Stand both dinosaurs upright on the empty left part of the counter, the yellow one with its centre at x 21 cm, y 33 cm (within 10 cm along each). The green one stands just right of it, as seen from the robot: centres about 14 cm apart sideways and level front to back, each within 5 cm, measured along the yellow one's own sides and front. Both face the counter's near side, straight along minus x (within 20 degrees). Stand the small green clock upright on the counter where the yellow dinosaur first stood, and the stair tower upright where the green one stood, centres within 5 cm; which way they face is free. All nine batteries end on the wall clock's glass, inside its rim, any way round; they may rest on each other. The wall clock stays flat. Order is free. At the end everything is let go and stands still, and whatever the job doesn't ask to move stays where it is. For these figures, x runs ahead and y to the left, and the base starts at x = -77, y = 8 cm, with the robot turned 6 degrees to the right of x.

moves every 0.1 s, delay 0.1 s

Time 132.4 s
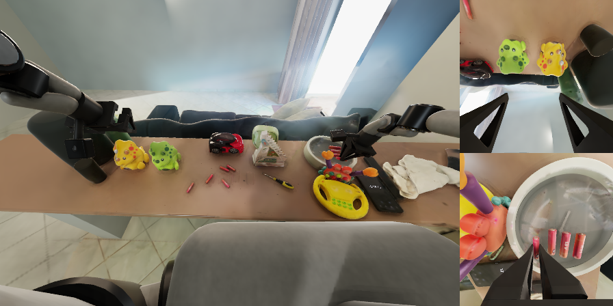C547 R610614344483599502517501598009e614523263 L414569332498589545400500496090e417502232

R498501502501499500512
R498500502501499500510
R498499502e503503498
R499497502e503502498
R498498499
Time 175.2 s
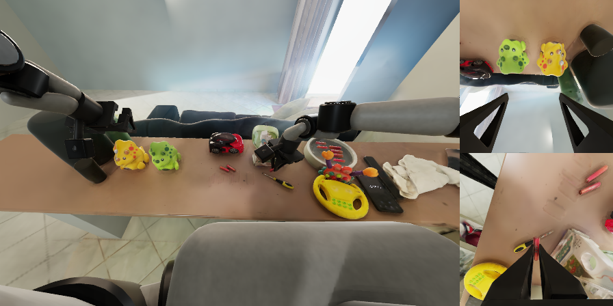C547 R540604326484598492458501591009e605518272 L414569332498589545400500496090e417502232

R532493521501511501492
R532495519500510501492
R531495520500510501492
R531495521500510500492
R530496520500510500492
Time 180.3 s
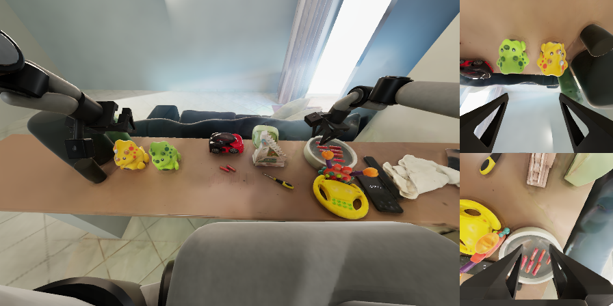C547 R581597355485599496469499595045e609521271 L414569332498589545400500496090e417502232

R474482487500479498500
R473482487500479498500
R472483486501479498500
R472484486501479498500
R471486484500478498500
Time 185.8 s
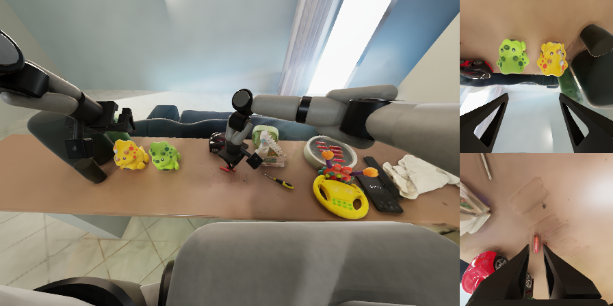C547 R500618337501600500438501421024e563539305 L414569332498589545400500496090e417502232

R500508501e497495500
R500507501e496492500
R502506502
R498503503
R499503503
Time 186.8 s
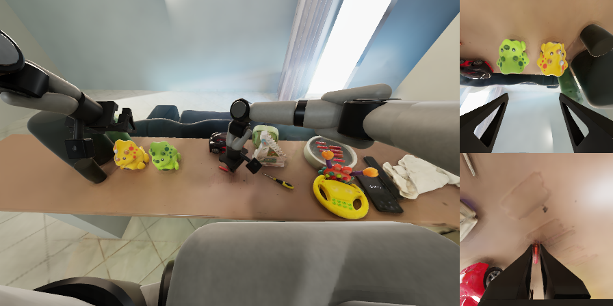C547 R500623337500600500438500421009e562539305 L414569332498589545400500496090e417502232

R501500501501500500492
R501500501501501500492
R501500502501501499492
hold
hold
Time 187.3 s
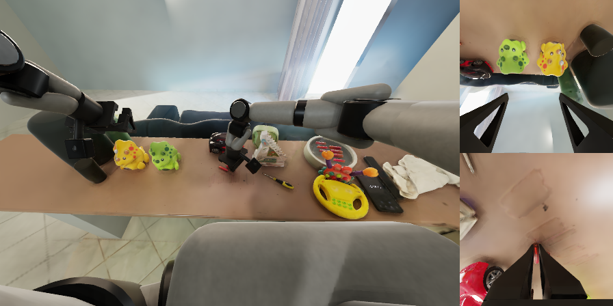C547 R500623338500600501438501422009e562539305 L414569332498589545400500496090e417502232

hold
hold
R504490499500501500492
R506480497500502500492
R512477496500510501492
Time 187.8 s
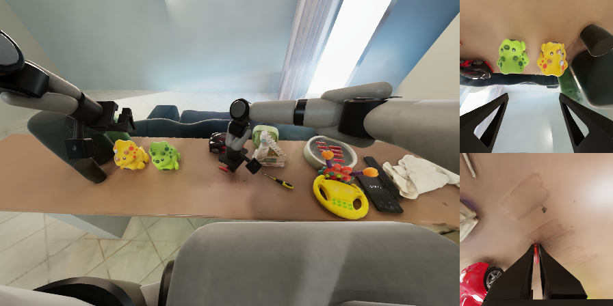C547 R501621336501600500437500422009e564536304 L414569332498589545400500496090e417502232

R517480495501517501492
R524486493501521500492
R525487493502521500492
R523487493502520501492
R523488492501520501492
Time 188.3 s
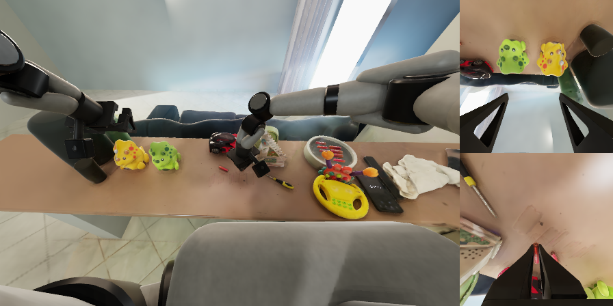C547 R510615332500600501415500447009e574524299 L414569332498589545400500496090e417502232

R525489493501521501492
R525489492501521500492
R525489493501521500492
R524489494501521500492
R525489495501521501492
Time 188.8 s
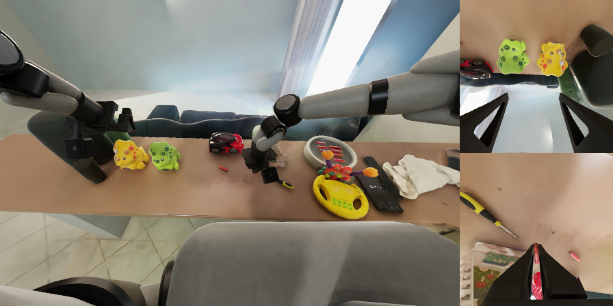C547 R523612328500600502402501482009e586517290 L414569332498589545400500496090e417502232

R526490495501520501492
R527489498501520500492
R527489499500521500492
R526489502500521501492
R526490504500521501492
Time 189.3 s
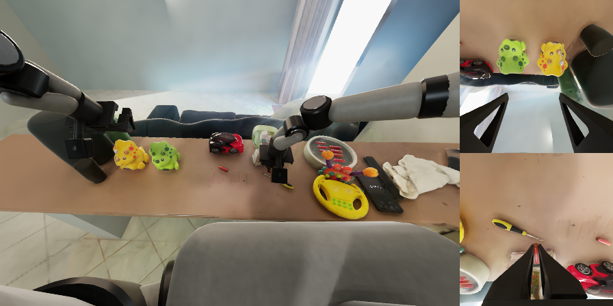C547 R536609327501600502402500518009e595512280 L414569332498589545400500496090e417502232

R526489508500521500492
R524489511500520500492
R523490514500520501492
R524490517500521501492
R525490521500521501492
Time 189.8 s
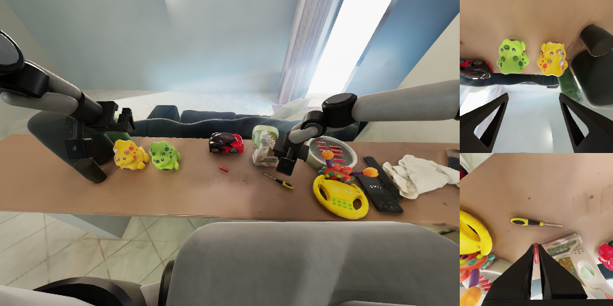C547 R549606331501600499414501552009e599510274 L414569332498589545400500496090e417502232

R523490522500521501492
R522492522500521502492
R522494522499521502492
R524495522499521502492
R524494522499520503492
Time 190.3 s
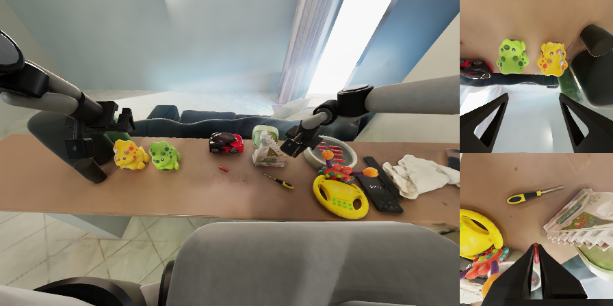C547 R561603342499600499439500579009e600510273 L414569332498589545400500496090e417502232

R525496520499520503492
R527497520499521503492
R529498517499521504492
R531498515499521504492e508509498
R534500511499521504492e509509496
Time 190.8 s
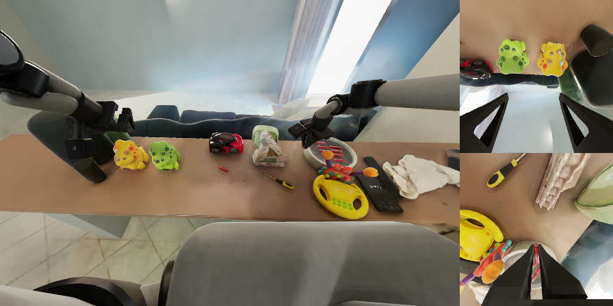C547 R574601352493600498470500595009e602513273 L414569332498589545400500496090e417502232

R535504507499521504492
R535506503499520504492
R532506502500519504492
R526505504502516504492
R522506503502514503492
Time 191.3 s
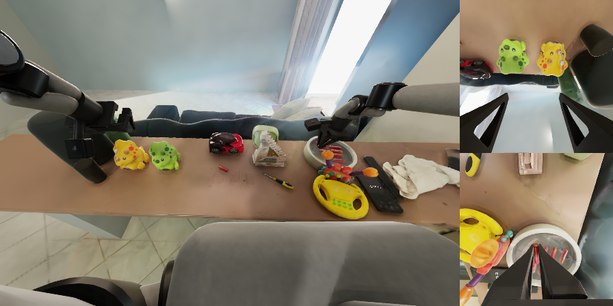C547 R590604353486599500502501600009e605516272 L414569332498589545400500496090e417502232

R513504502501508502492
R508505502501506502492
R505506504502507502492
R505506503502506501492
R504506502501503501492
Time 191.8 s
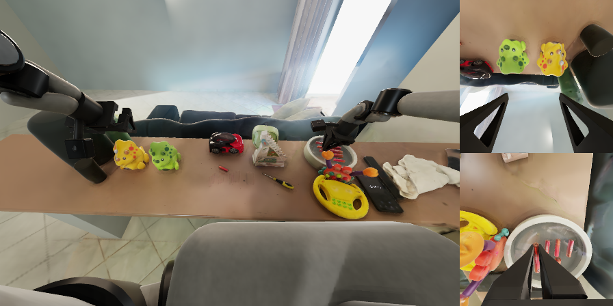C547 R594609353484599502514501599009e606518272 L415569332498589545400500496090e417502232

R503505502
R501505503
R498504503
R498504504
R498503504
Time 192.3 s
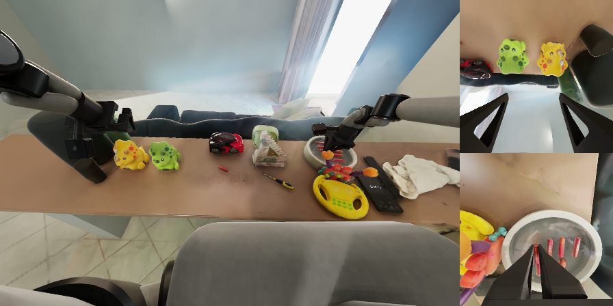C547 R596612352484599501517501599009e606519272 L415569332498589545400500496090e417502232

R498503504502499500514
R496502505502499500512
R496501504502499501510
R497500504
R498499504
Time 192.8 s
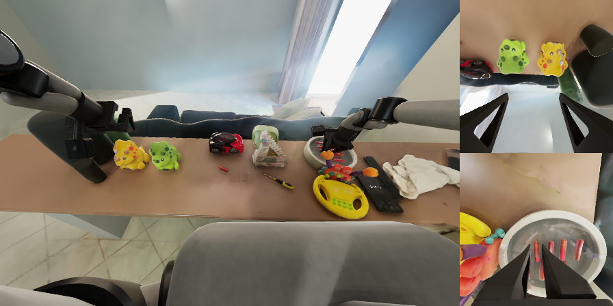C547 R596614353483599502517501599019e606520272 L414569332498589545400500496090e417502232

R498497504
R498497504
R498497504
R498497503
R498499502
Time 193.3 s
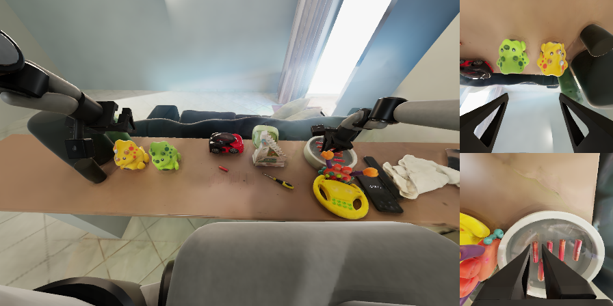C547 R596614353483599503516500599019e606519272 L415569332498589545400500496090e417502232

R499499501
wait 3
R498488500
R497477500
R488468498500501501506
R482465497500504503506
R475470494500504505505
R473477492500504505500
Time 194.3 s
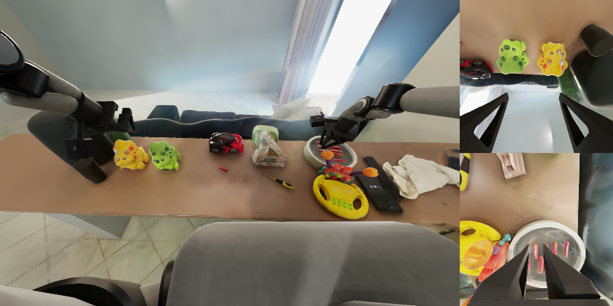C547 R587601354478597505518499598024e606515269 L414569332498589545400500496090e417502232

R472482490500504504500
R471483490501504504500
R470486488501503504500
R470489487501504504500
R471493485501504504500
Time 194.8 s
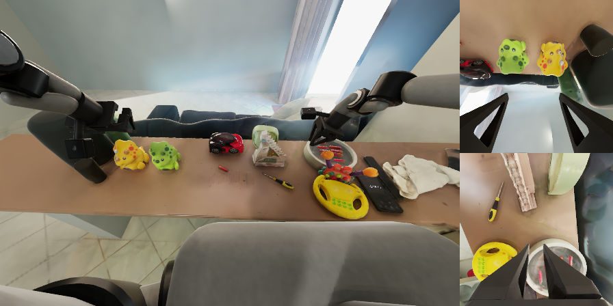C547 R571595348470595507523500597024e606511266 L414569332498589545400500496090e417502232

R470495483501504504500
R471498482501504504500
R471500482500504504500
R471503482500504504500e505504496
R471504482501505504500e505506498
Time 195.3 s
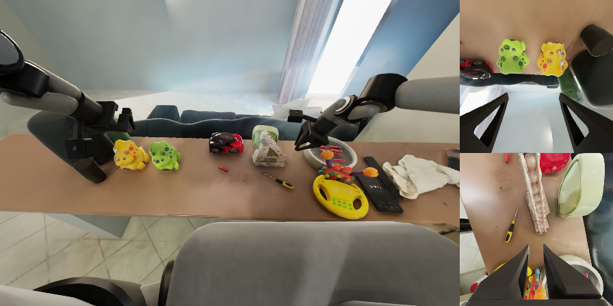C547 R554594341464592512528499596024e607511264 L414569332498589545400500496090e417502232

R470507482500505505500
R472509482500505505500
R470509484500504504500
R467509484500503504500
R465509488500503504500
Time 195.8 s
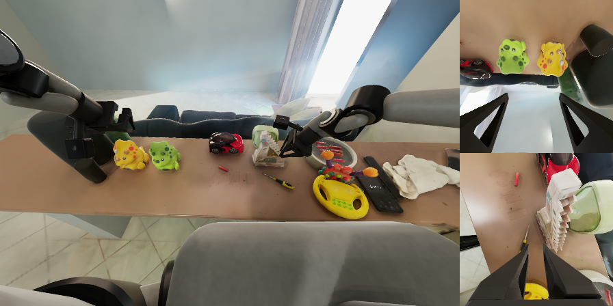C547 R539597335457588519536498593024e607514266 L414569332498589545400500496090e417502232

R464510489500503505500
R464510492500503504500
R462509493500503505500
R461508496500503505500
R462509497500503505500
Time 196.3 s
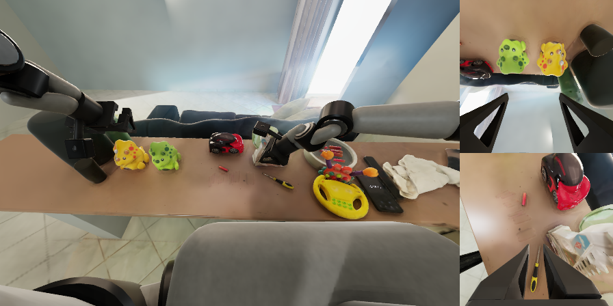C547 R522602332451584524542499591024e604522275 L414569332498589545400500496090e417502232

R461507501501503505500
R462507504502504505500e487529524
R465508505502504504500e487528522
R468509503500503504500
R474509503500502503500
